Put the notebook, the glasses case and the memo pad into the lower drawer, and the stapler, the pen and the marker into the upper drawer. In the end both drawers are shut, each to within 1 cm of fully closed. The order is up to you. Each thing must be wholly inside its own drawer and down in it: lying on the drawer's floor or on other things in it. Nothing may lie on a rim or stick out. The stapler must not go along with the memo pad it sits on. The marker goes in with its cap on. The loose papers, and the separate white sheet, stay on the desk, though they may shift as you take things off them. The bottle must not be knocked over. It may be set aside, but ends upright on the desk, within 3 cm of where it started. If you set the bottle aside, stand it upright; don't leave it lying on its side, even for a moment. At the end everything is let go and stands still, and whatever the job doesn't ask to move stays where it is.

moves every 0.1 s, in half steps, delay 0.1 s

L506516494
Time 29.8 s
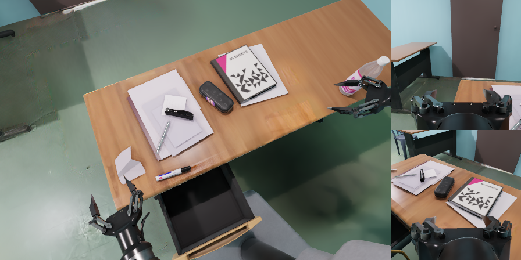C570 R604645329426558533541500591088e698618223 L445645264445525579582500557088e494655118

L510532487
L522572473e508460445
L530600464e517454434
L538628457
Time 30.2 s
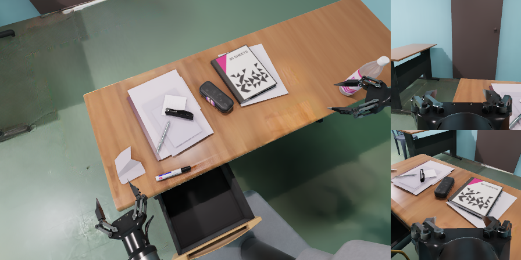C570 R604645329426558533541500591088e698618223 L447652260444523580582500557088e496652112

L540634458
L542638459495508497500
L541640461495516497500
L533634466497534498500
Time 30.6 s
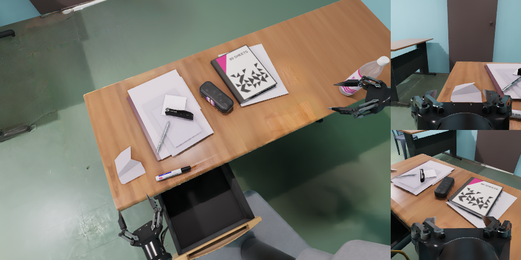C570 R604645329426558533541500591088e698618223 L455676253448523582584500554088e501646102

L533628470497550498500
L519622474493550500500
L518618485495550501500
L508592502497538501500
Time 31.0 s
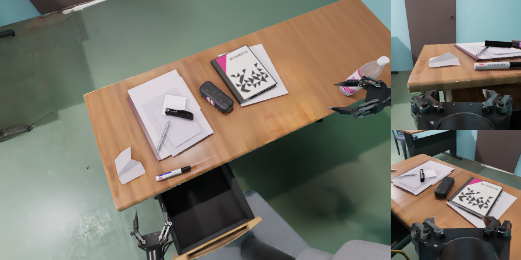C570 R604645329426558533541500591088e698618223 L465699250481524595598499520088e498640100

L497574514497526501500
L502544524500518500500
L495530525499508502500
L498514515
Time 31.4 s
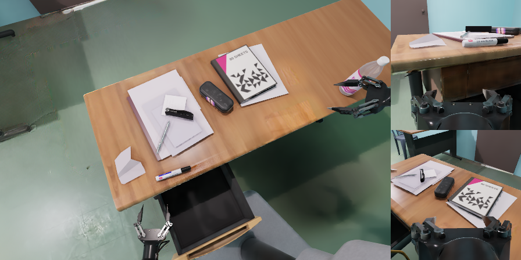C570 R604645329426558533541500591088e698618223 L466713254499525597600500501088e495647107

L499506506
L498502499
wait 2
L496502523
L493504549
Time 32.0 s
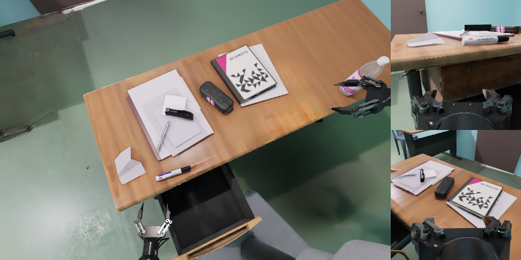C570 R604645329426558533541500591088e698618223 L466713255499525597600500501088e495649109

L495498545
L497498530
L505502515
L517500510
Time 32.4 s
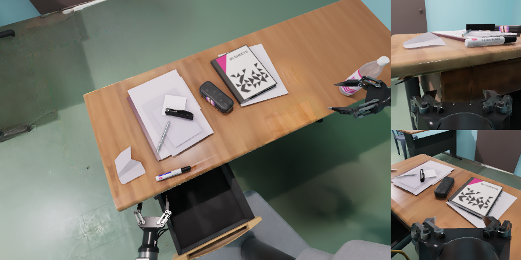C570 R604645329426558533541500591088e698618223 L465714262499525597600500501088e495653114

L523500504
L524500502
L525500500
L528500500
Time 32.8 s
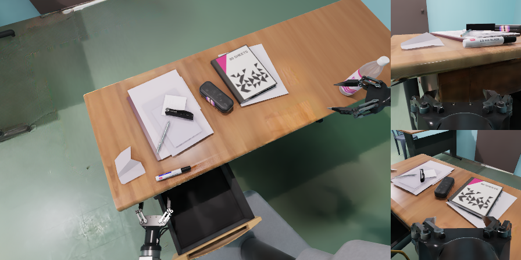C570 R604645329426558533541500591088e698618223 L466713263497525597600501503089e495653114

L528502500
L527502497499506497500
L527502497499506497500
L527502497501506498500
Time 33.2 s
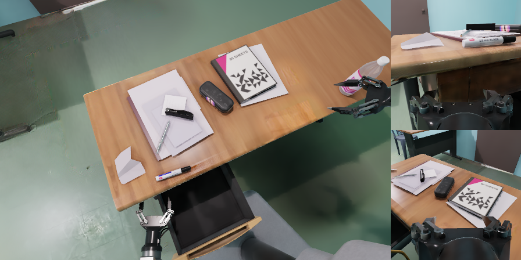C570 R604645329426558533541500591088e698618223 L466713262497526597600501503090e495653113

L528502495
L529502494
L530502492
L530502492
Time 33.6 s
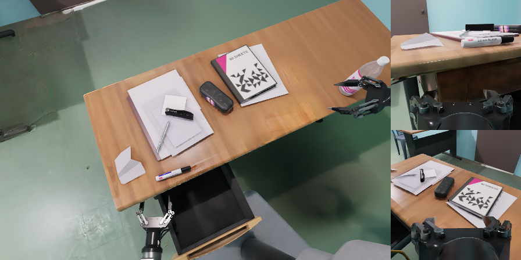C570 R604645329426558533541500591088e698618223 L467713261497525597600501503090e496652112

L530502492
L533502491
L537502487
L541502484
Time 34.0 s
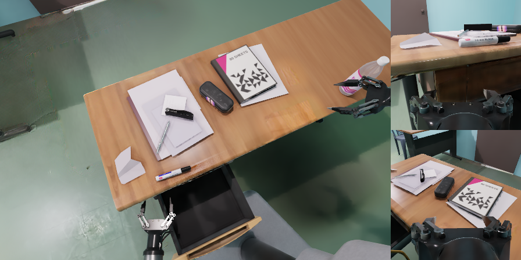C570 R604645329426558533541500591088e698618223 L468713259497525597600501503090e496651110

L542502478499506497500
L545502473499506497500
L548502465500506496500
L551502460500506496500
